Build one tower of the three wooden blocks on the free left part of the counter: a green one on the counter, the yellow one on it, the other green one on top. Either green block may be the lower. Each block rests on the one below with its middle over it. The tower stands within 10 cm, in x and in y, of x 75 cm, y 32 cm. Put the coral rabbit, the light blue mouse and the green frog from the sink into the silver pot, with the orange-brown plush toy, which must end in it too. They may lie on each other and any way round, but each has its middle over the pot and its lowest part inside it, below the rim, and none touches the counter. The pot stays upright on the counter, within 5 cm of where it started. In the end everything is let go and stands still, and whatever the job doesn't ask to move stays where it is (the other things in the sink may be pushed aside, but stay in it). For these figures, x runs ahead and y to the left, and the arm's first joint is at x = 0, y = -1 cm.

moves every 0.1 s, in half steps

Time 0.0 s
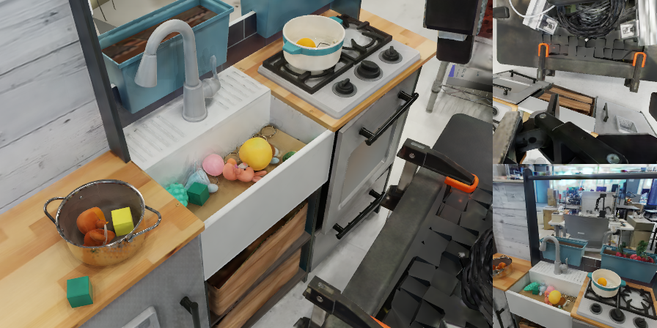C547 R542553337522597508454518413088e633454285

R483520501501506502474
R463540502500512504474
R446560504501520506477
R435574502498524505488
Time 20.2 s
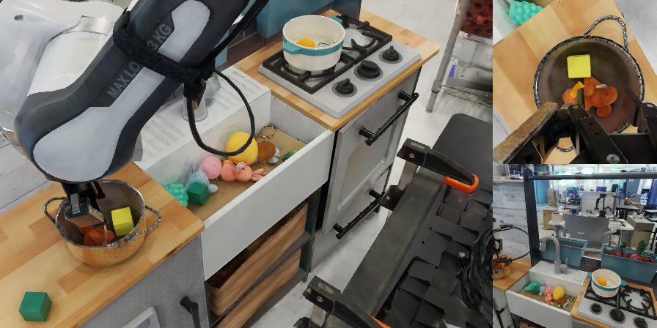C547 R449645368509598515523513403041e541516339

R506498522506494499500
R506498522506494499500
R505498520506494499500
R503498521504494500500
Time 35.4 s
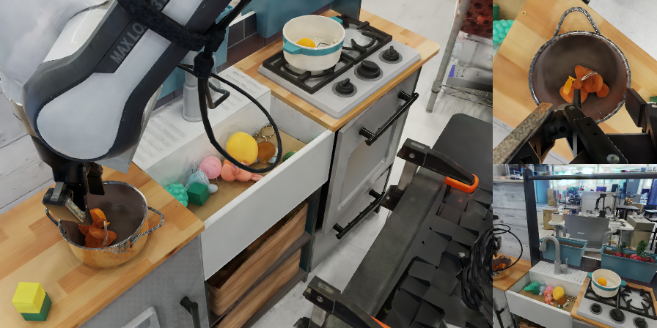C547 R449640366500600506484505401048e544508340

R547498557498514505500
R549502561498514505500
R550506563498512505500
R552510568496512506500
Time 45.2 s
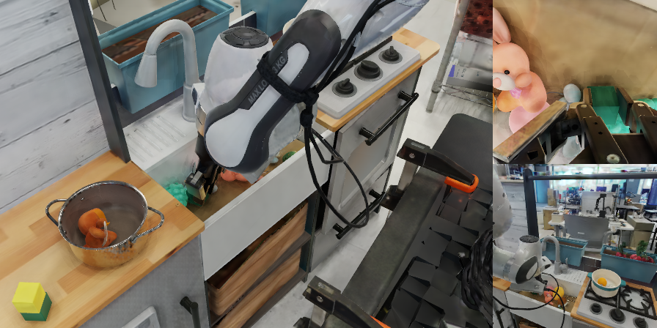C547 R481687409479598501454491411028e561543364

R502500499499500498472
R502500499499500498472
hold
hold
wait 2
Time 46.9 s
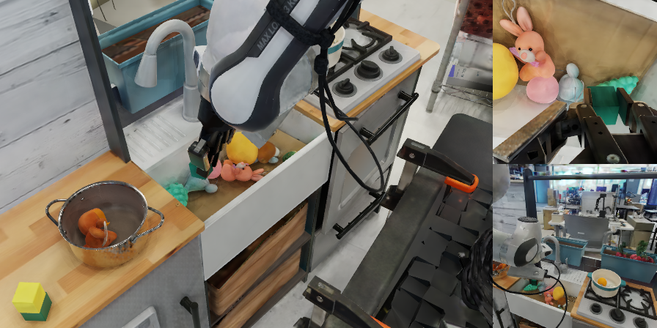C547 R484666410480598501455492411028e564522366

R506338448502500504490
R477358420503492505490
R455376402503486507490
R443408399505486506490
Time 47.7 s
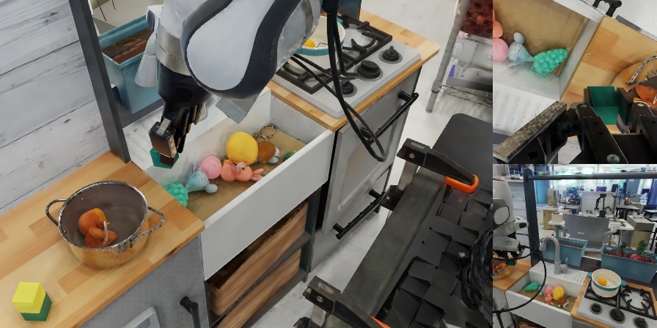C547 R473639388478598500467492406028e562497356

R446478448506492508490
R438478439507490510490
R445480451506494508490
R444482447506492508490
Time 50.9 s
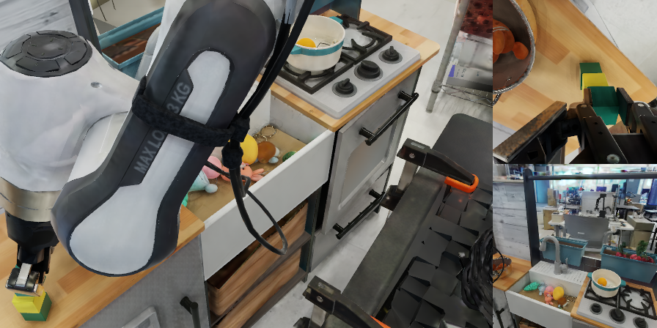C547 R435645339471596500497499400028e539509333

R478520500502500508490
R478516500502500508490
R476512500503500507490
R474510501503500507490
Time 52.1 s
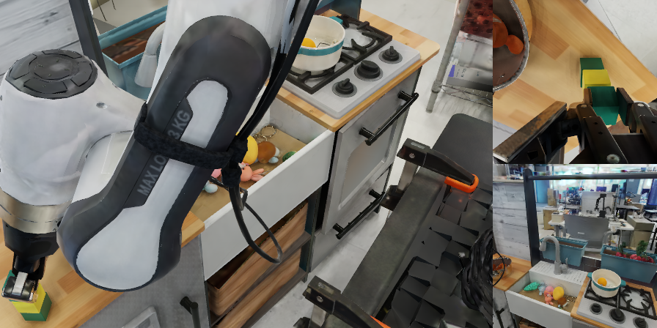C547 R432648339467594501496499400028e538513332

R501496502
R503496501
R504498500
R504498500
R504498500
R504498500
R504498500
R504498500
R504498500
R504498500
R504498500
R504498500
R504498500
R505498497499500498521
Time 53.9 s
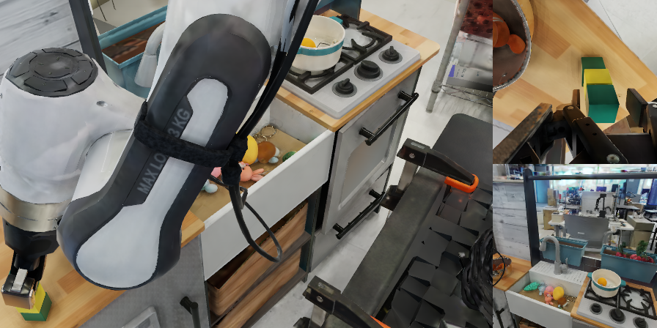C547 R432647339467594501496499400049e538513332

hold
hold
hold
hold
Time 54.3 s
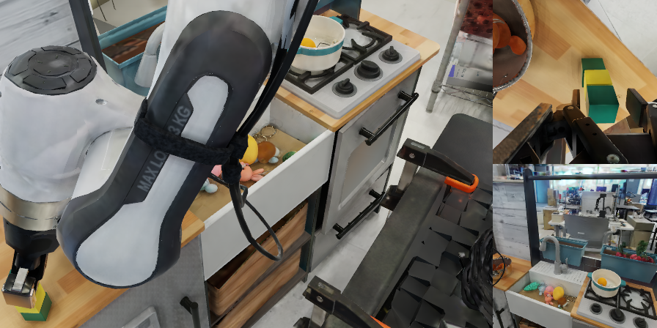C547 R432647339467595501496499400049e539512332

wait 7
R500476500
R502452499
R515416508
R529388519502502499500
R550412540500508496500
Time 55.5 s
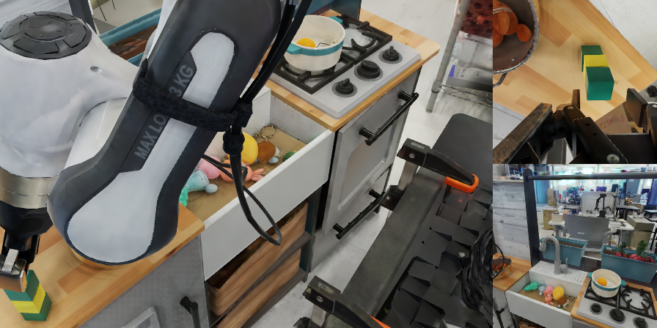C547 R432637341467594501496499400049e541506333

R568446558499514494500
R577482568498520492500
R577506569497522493500
R572518572497522495500
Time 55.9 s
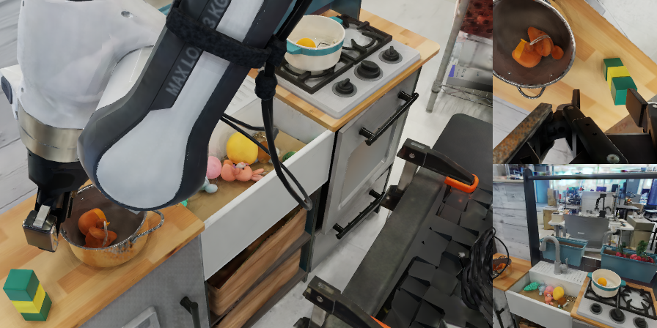C547 R443633351471596503487499401049e546498337

R566518573497520495500
R542510551499516498500
R540508552500516500500
R542508555500516500500
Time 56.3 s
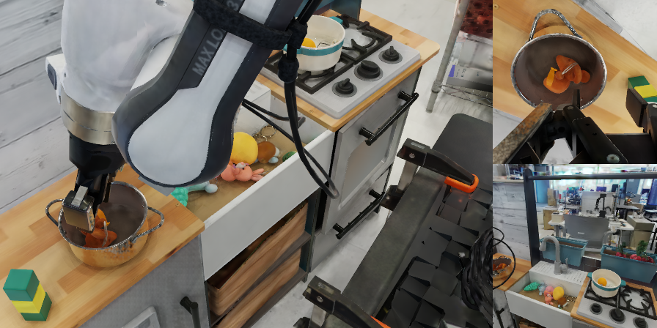C547 R452636360475597504480498402049e549497341

R547510566500518500500
R535506554501514502500
R537508560501516502500
R540508561501518502500
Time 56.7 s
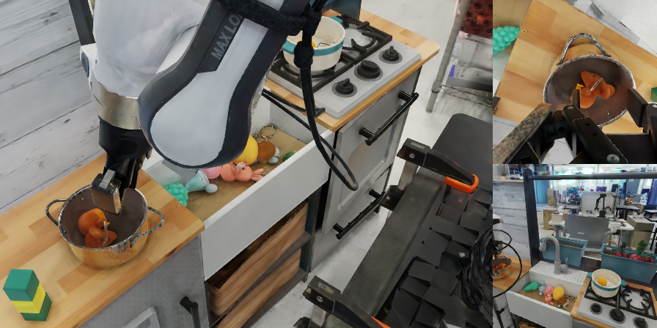C547 R459639368477597504473498404049e551497344

R546512569500520500500
R532508553501516502500
R534510557501516502500
R537514560501516502500
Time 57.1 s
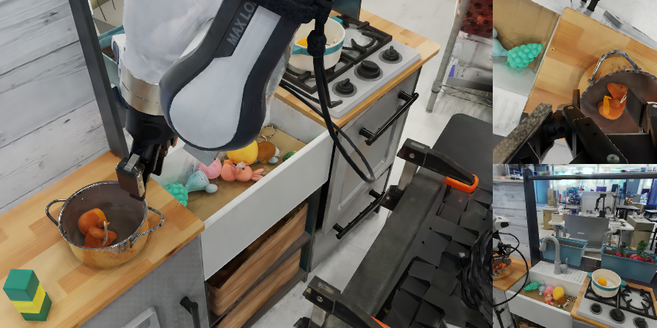C547 R466641376480598505465498406049e553497347

R544520570501518502500
R533516555501514502500
R534520557501516502500
R535526559501516502500
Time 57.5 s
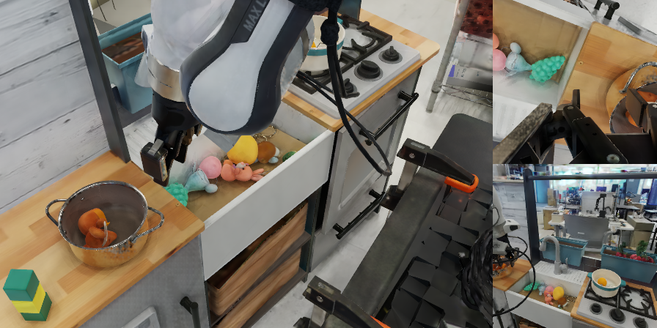C547 R474643385482598506458498409049e556497350

R541534567500518500500
R529530555501514502500
R530534559501516502500
R530538563502516499500
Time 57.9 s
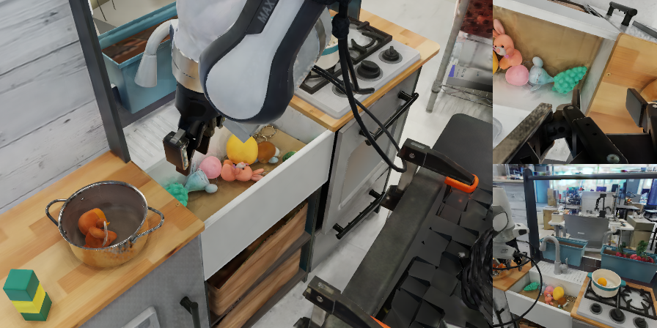C547 R481646392485599507452498413049e558498353

R535544572502518499500
R521538559503514501500
R522540565501514502500
R524542568500516500500
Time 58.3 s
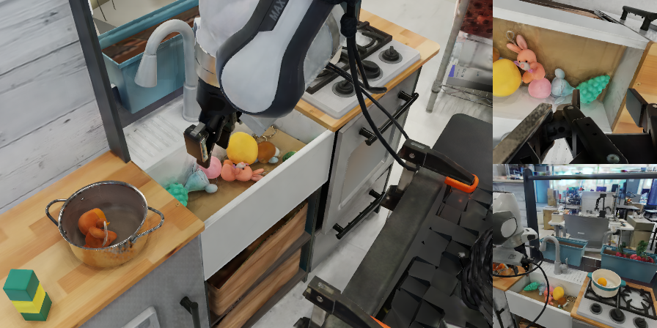C547 R488649399487599507445499416049e560500356

R532546580502518499500
R520540566502514499500
R522542565502514499500
R519540562502514499500
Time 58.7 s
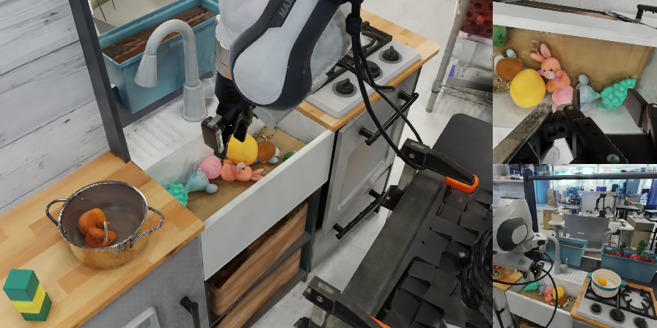C547 R495653408489599508439499420049e562503359

R520540561501514497500
R517538558501512497500
R511534550502510499500
R505530544502508499500
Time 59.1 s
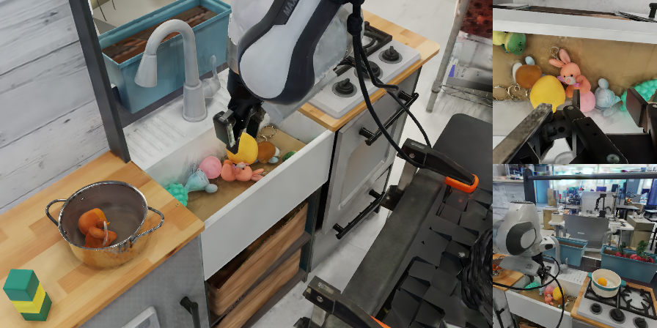C547 R500656413491599508435500424049e563506362

R503528539502508499500
R499526536500508500500
R499524534503506501500
R499524534503506501500
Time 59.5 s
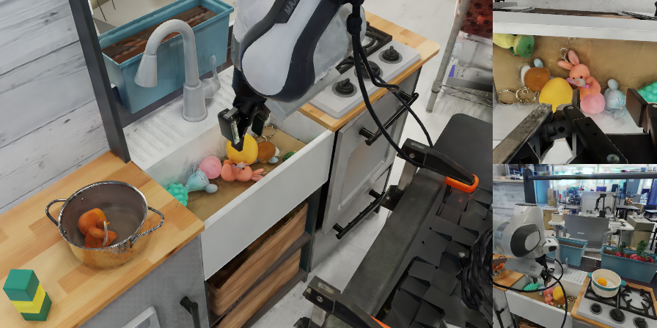C547 R502658416492599508433500426049e564508363

R500524533503506501500
R500524533503506501500
R496522529
R494520525
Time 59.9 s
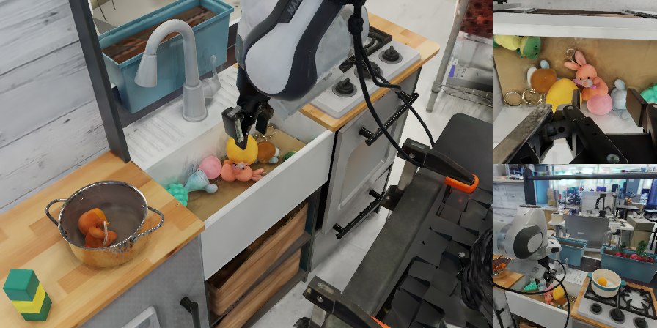C547 R503658418492599508432500427049e564509363

R490518520
R489518519
R489516519
R489516519
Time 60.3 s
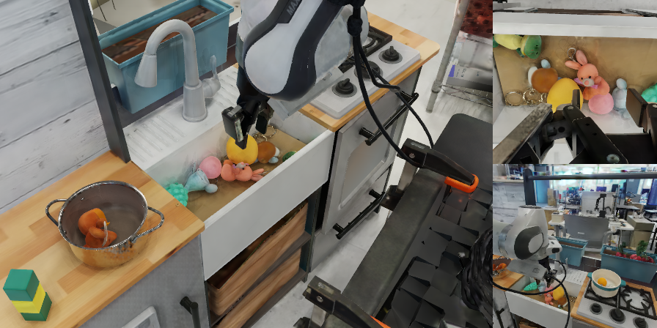C547 R503659419492599508431500427049e564509364

R490516516
R492512511
R494508505
R496502502
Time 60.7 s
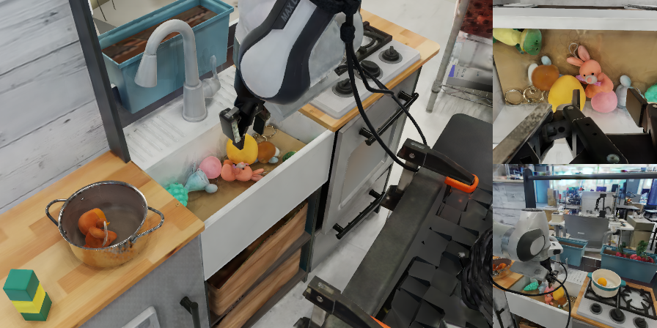C547 R502661421491599509431500428049e563512364

hold
R502496499
R504496498
R504496498
R504496498
R504496498
R504496498
R503496496
R503496496
R503496496
R503496496
R503496496
R503496496
R503496496
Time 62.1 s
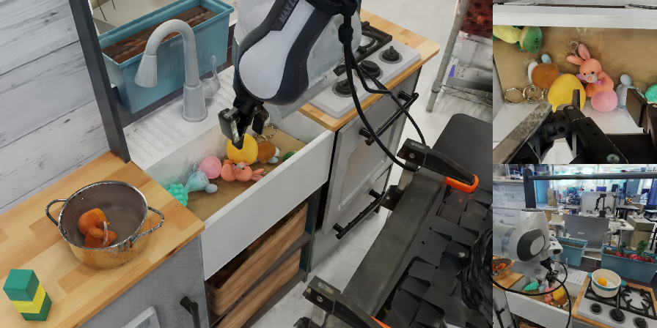C547 R502661421492599509431501427049e563512364

R503496496
R502498499
R502498499
hold
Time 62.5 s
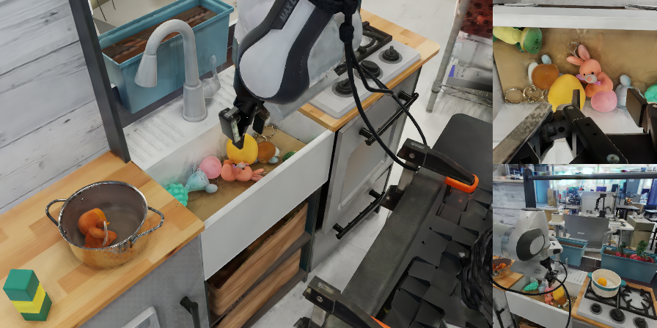C547 R502661421492599509431501427049e563512364

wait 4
R496526502
R495550503
R492580506
R488602512
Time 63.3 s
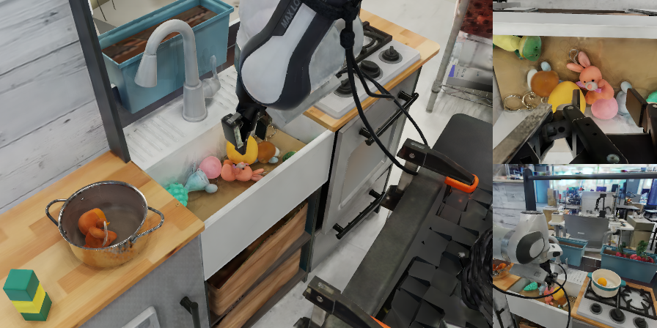C547 R503665419493599508431501427049e563514364

R483602519
R480600523
R478588524
R478572524
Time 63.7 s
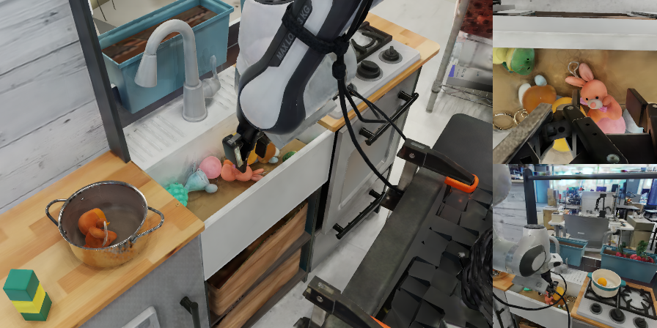C547 R503676419493600507431500427049e562524365

R478564524
R479556521
R481550520
R484548517
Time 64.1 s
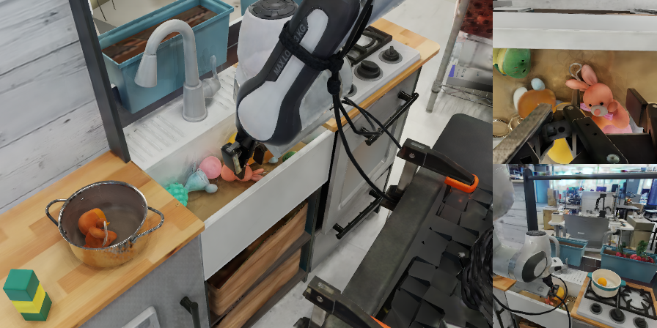C547 R502681421492599507431500428049e561530365

R485544514
R486538513
R487536511
R488534508
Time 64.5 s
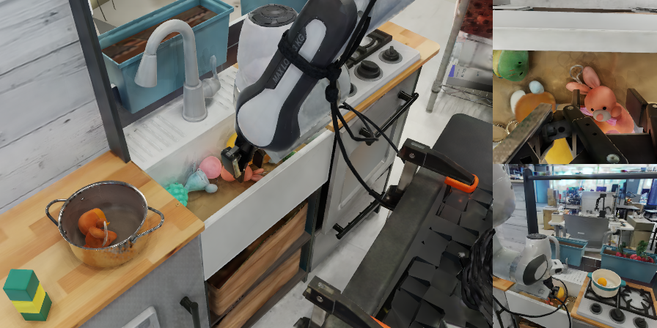C547 R502684421492599508431500428049e561533365

R490530507
R490528507
R488524508503500501460
R488522508503500501460
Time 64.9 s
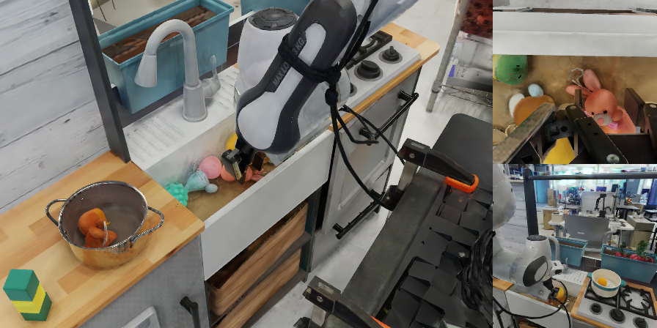C547 R502685421492599507431500428040e561535365

R488520508503500501460
R488520508503500501466
R490518507503500501476
R492516506503500501486
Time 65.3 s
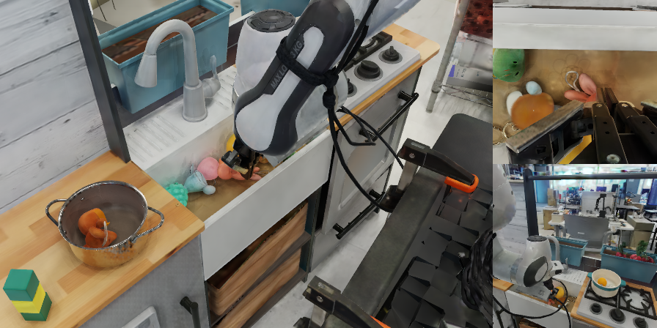C547 R501686421492599508431500428002e561536365

R495514504
R498508505
R498500505
R500494504
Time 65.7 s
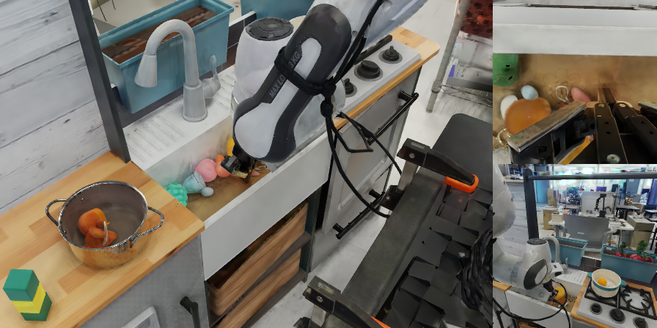C547 R501688422492599508431500427000e561539364

R500490504
R501490502
R502492499
R504492498
R503490496
R503488496
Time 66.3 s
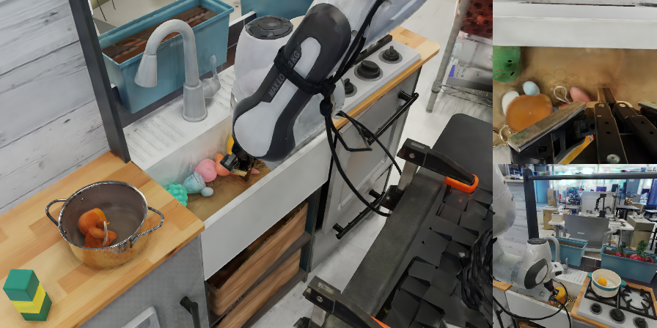C547 R500688422492599509431501427000e561539364

R503488496
R505490496
R505492493
R505494493
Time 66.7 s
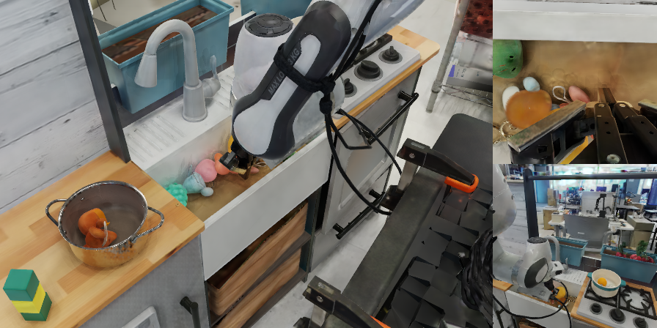C547 R500687423491599509431501427000e561538364

R505496493
R505496496
R503498496
hold
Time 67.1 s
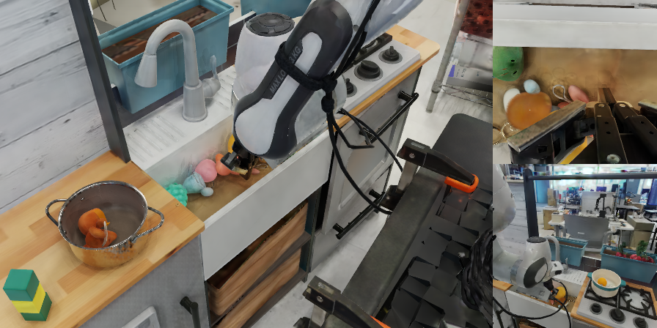C547 R501686422492599509431501427000e561537364

hold
hold
hold
hold
R502484499500498500540
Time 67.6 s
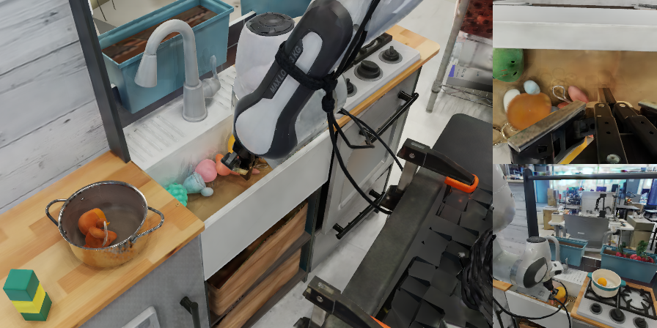C547 R501686422492599509431501427002e561536365

R503466496500498500540
R501450497500484500540
R501440497499470498536
R496434497501456497526
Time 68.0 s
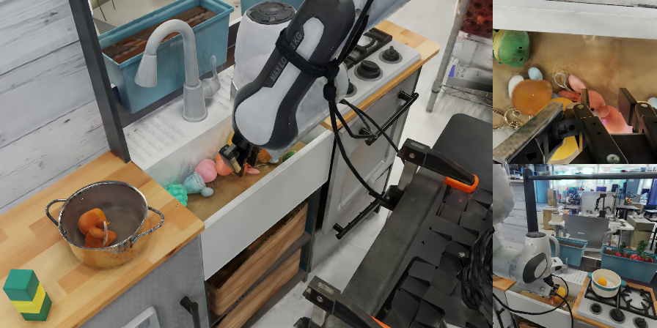C547 R500681422491599510436502423038e561532365

R492432497501446497516
R488434494498442496506
R487434495498440496500
R488442497498448496500
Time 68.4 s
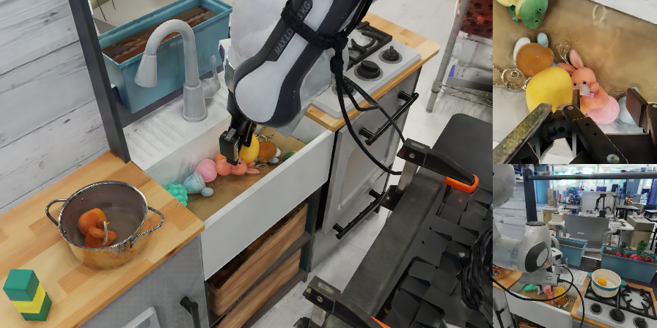C547 R497671423489599509457503410049e563525366

R490450498498454496500
R496468497497468495500
R500484496497478495500
R505494496496486497500
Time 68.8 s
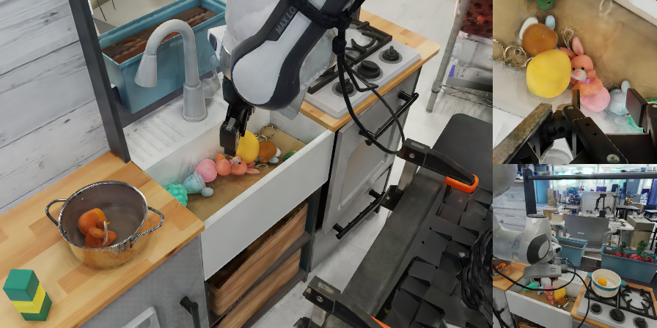C547 R496667423488599508469504405049e565521367

R505498496496490497500
R505498497496492497500
R504496500499492498500
R501496502499494498500
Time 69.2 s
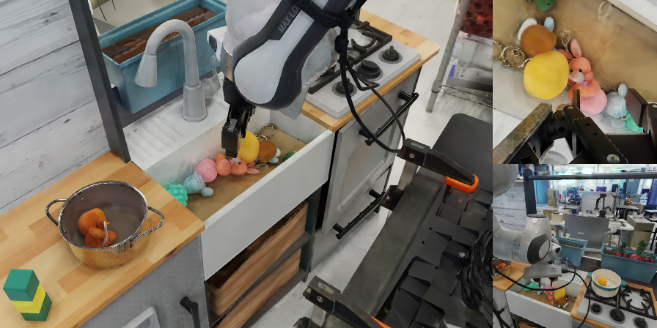C547 R496667422489599507472503404049e566521368

R501496502
hold
hold
hold
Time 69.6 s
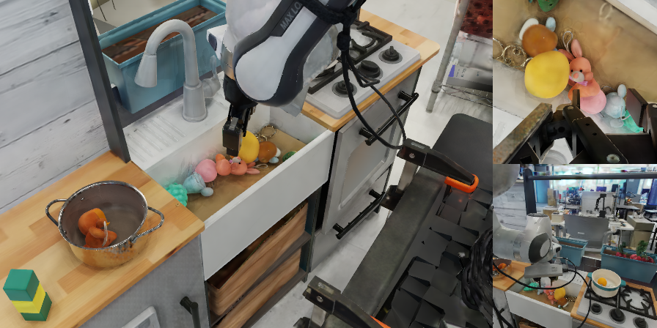C547 R497666422489599506473503404049e566521368

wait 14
R484520503506500499509
R469538504511502499509
R456558505516502501507
R452570505519502502500
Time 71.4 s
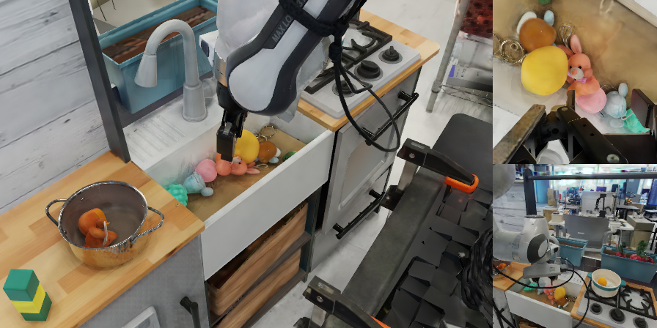C547 R494669422491599509474507404058e563524366

R457564507517502503500
R468562513513504505500
R478554519509504505500
R487546524507504505500
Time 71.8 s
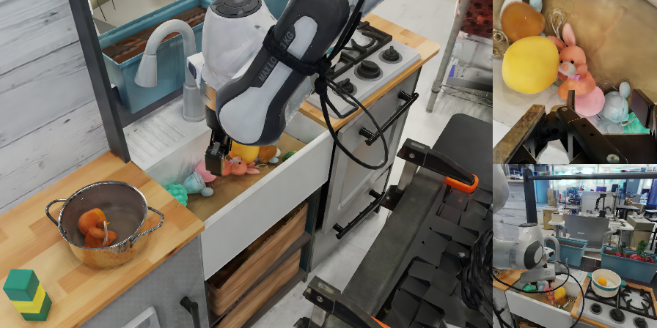C547 R489677421491599514474511404059e558532363

R491536522505504506500
R493532519504504505500
R492530515504502505500
R493530512
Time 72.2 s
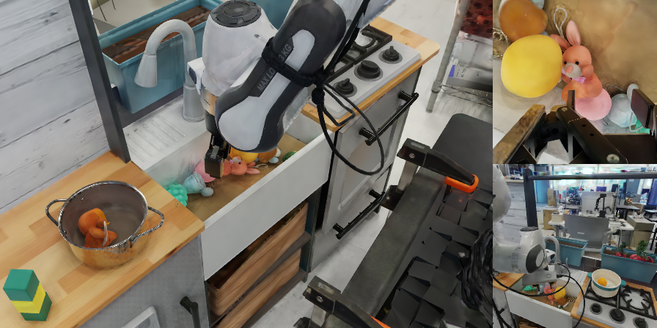C547 R489680423491598515474512404059e558536362

R494532512
R494532510
R495530509
R495524509
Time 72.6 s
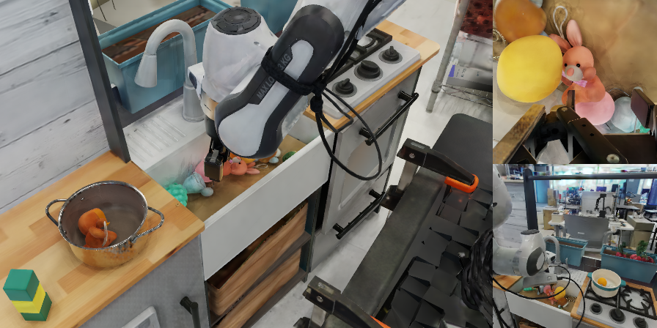C547 R489683423490598515473512404059e558539362

R496518506
R496514506
R498512505
R498510505
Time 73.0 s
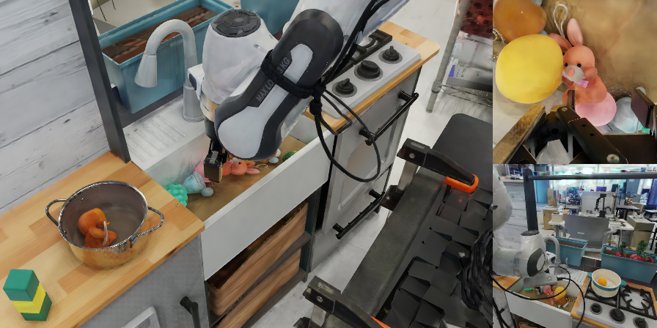C547 R488683424490598515473512404059e558541362

R500510504
R499510503
R499508503
R499504503
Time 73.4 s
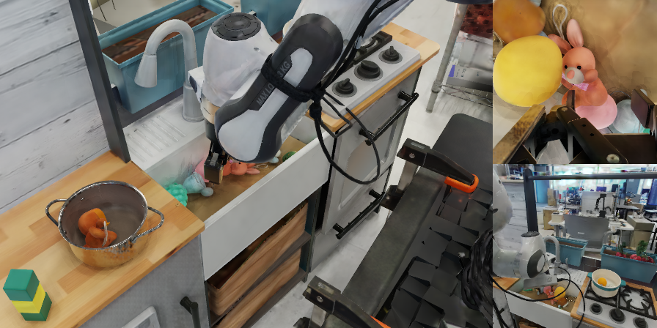C547 R488685424490598516473512404059e559542362

hold
hold
hold
hold
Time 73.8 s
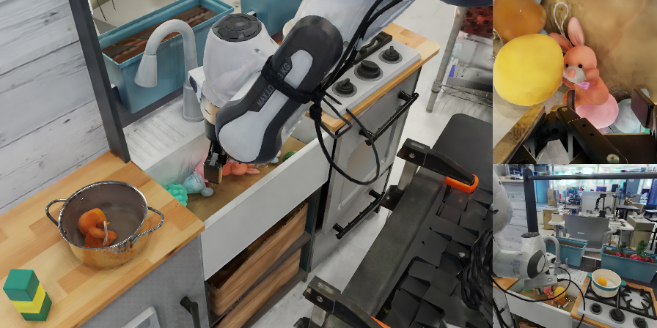C547 R488685424489598516473513405059e559543362

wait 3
R508502503
R512502507499502498500
R517504512
R519504513500502496500
